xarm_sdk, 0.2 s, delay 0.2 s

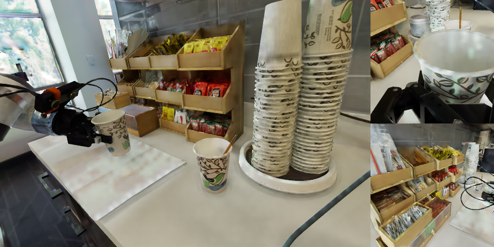R 420 -42 133, 54 -81 -25, -84 -54 -7, 73. Camera 213 -511 335, 66 64 -39, 66 -74 -11
arm.set_servo_cartesian([420.0, -41.9, 133.1, -163.9, -75.0, -73.0])
arm.set_gripper_position(709)

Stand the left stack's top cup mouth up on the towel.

arm.set_servo_cartesian([418.1, -28.9, 91.0, -179.5, -75.3, -58.6])
arm.set_gripper_position(712)
